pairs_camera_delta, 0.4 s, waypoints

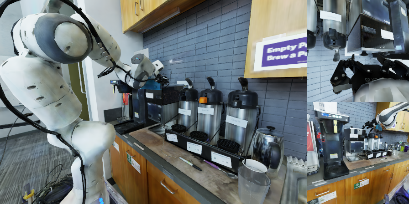R 58 -140 898, 41 22 89, -89 -11 44, 87. Camera 474, -3 -98 -18

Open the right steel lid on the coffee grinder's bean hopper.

position x=+15 y=-3 z=+25 rotation rx=+0.2 ry=+0.0 rz=+0.0 grip=-40
